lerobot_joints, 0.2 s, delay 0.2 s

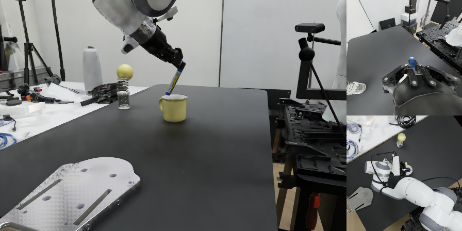R joints 13 38 12 -87 -37 79 -28, 535 57 202, -38 -72 -58, -88 48 -2, 16. Camera 255 865 283, 34 -90 -29, -94 -35 0
{"j1.pos": 13.0, "j2.pos": 38.0, "j3.pos": 11.6, "j4.pos": -87.5, "j5.pos": -36.5, "j6.pos": 78.7, "j7.pos": -27.6, "grip.pos": 18}

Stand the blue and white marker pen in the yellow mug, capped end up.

{"j1.pos": 16.6, "j2.pos": 42.0, "j3.pos": 8.4, "j4.pos": -85.6, "j5.pos": -47.8, "j6.pos": 72.4, "j7.pos": -34.5, "grip.pos": 0}
